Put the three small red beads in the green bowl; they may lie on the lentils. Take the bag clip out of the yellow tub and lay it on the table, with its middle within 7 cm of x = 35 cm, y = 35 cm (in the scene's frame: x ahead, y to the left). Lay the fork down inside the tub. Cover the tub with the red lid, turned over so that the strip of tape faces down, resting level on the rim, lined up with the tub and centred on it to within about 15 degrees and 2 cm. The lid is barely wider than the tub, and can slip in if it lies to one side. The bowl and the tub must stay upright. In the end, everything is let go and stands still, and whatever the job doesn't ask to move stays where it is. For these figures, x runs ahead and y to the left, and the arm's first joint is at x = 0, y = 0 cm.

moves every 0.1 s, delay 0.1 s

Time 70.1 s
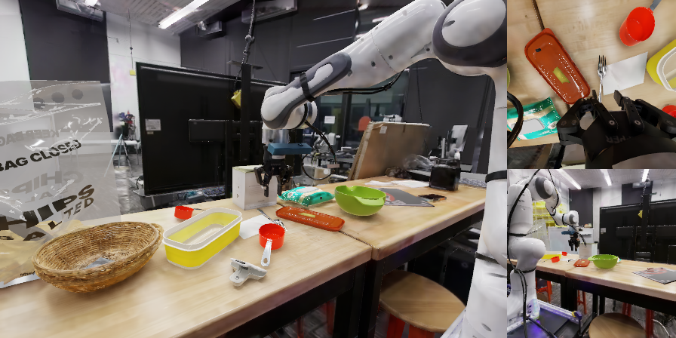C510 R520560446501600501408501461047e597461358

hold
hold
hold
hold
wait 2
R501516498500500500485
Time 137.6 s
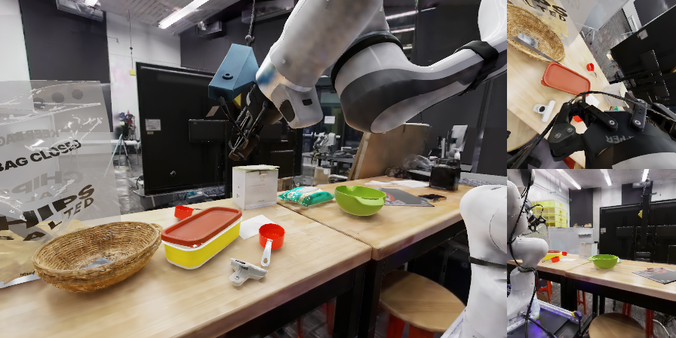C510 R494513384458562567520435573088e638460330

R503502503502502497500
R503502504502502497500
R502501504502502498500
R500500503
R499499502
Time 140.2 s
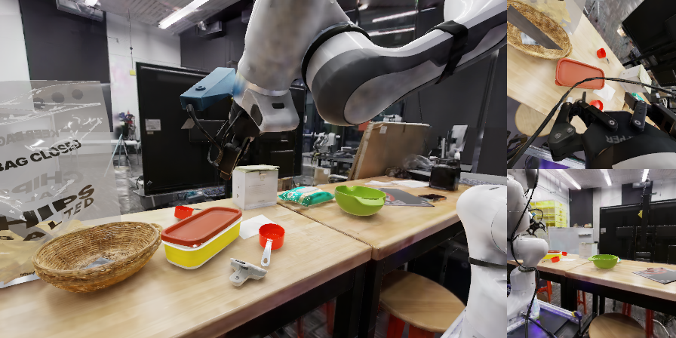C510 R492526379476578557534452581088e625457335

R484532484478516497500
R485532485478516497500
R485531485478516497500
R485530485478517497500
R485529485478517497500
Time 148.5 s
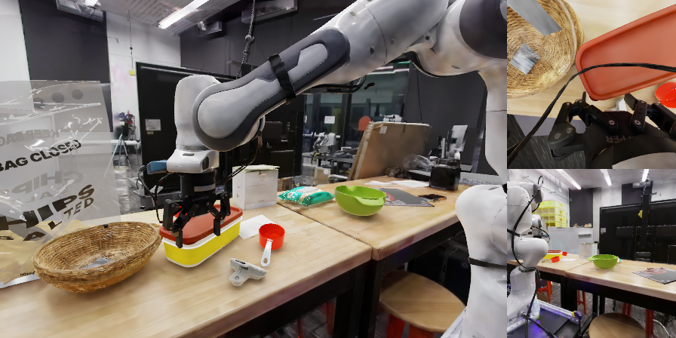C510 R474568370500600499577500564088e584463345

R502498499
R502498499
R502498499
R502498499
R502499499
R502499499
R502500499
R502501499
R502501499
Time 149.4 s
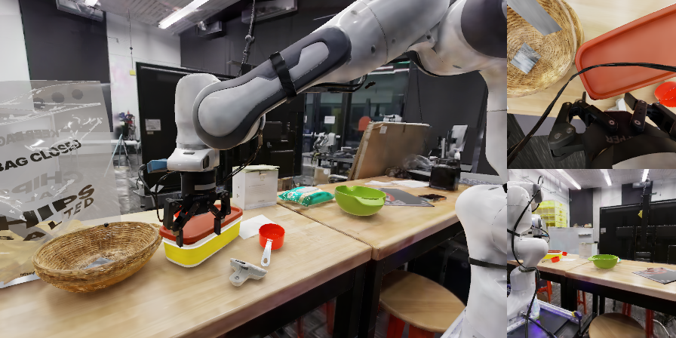C510 R474567370500600499577500564088e584463345

R502501499
hold
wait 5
R501500497
R503500495
R504488494
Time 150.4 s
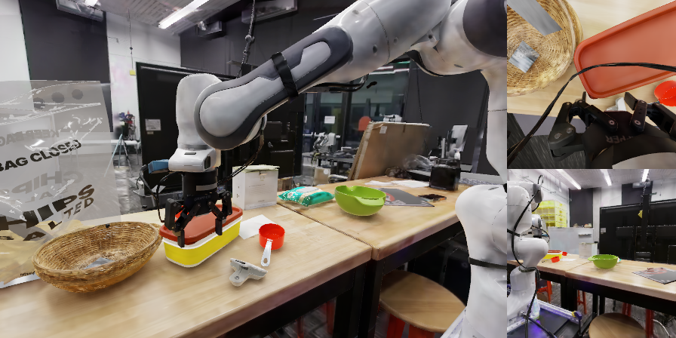C510 R475567369501600499577500564088e585463345

R503476494
R504459498
R504447501
R503436506
R502431510
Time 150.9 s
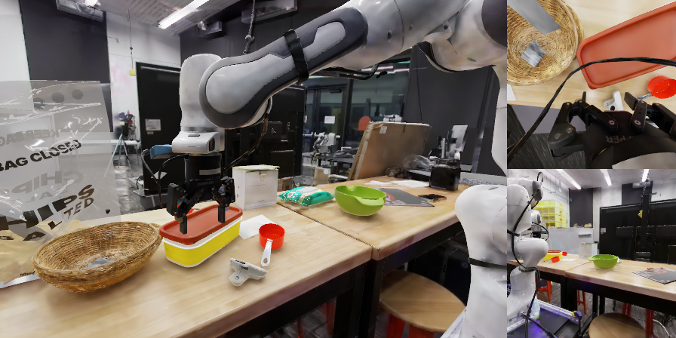C510 R477557368500600499577501564088e590461344

R502429514
R502429517
R501430518
R500430519
R497452515
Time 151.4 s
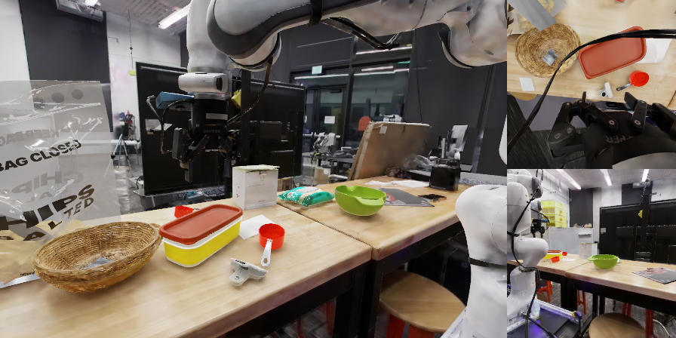C510 R480529371499600499578501563088e596459344

R495474512
R494492508
R494501507500498498500
R493503507500498498500
R493502507
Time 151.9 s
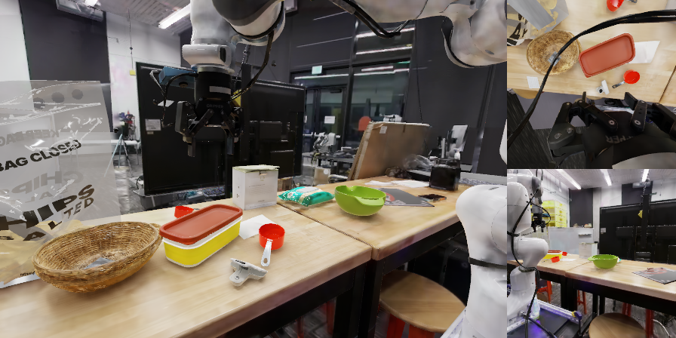C510 R481520372499600499578502563088e596459344

R493502507
R494501505
R496500503
R498499501
R500498500
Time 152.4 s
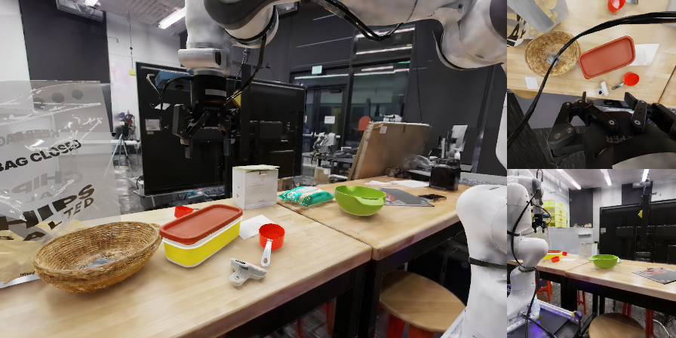C510 R479521374500600499577500564088e593460345

R502498499
R502499499
R502500499
R502500499
R502500499
R502500499
R502500499
R502500499
R502500499
R502500499
R502500499
R502500499
R502501499
R502501499
hold
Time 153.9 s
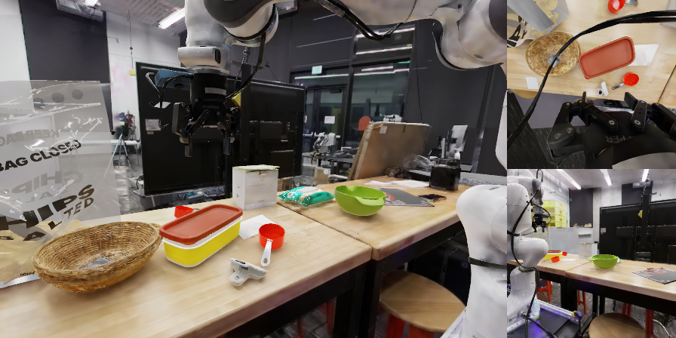C510 R479520374500600499577500564088e593460345

hold
hold
hold
hold
hold
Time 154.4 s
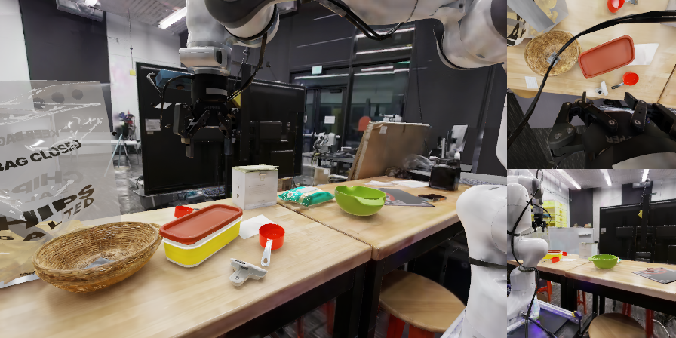C510 R479520374501600499577500564088e594460345

hold
hold
hold
hold
hold
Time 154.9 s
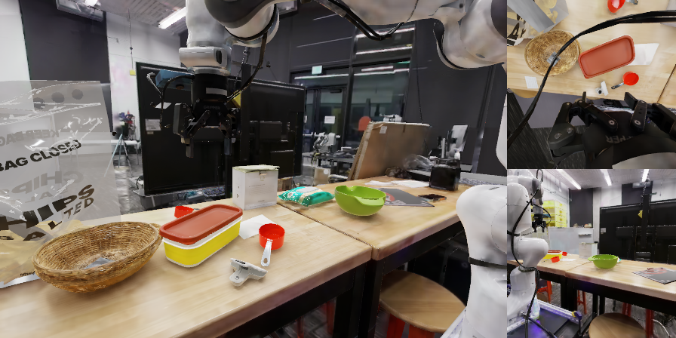C510 R479520374501600499577500564088e594460345

hold
hold
hold
hold
hold
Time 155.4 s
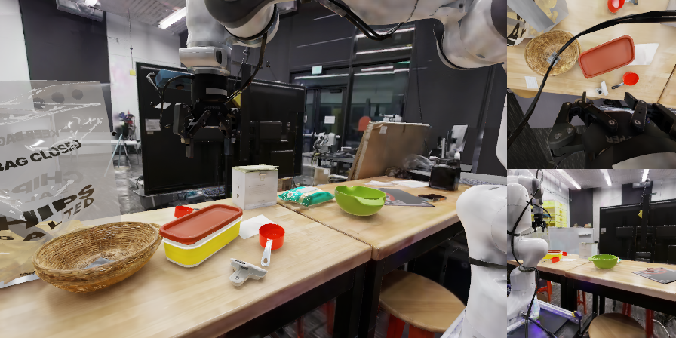C510 R479520374501600499577500564088e594460345

done
